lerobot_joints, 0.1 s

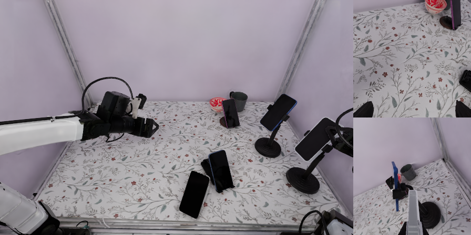R joints -44 32 32 -22 -48 12, 241 -458 267, 97 10 -24, -2 -89 -46, 11. L joints -36 85 57 -10 0 -13, 346 139 193, 64 -48 -60, -48 -86 18, 94. Camera -174 4 668, 76 3 -64, 2 -100 -2
{"right_j1.pos": -44.1, "right_j2.pos": 32.0, "right_j3.pos": 32.3, "right_j4.pos": -21.8, "right_j5.pos": -48.3, "right_j6.pos": 11.9, "right_grip.pos": 12, "left_j1.pos": -36.5, "left_j2.pos": 84.7, "left_j3.pos": 57.4, "left_j4.pos": -9.9, "left_j5.pos": 0.3, "left_j6.pos": -13.2, "left_grip.pos": 100}

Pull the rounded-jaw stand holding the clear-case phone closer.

{"right_j1.pos": -44.1, "right_j2.pos": 32.3, "right_j3.pos": 36.9, "right_j4.pos": -19.6, "right_j5.pos": -49.8, "right_j6.pos": 11.8, "right_grip.pos": 0, "left_j1.pos": -36.5, "left_j2.pos": 84.7, "left_j3.pos": 57.4, "left_j4.pos": -9.9, "left_j5.pos": 0.3, "left_j6.pos": -13.2, "left_grip.pos": 100}
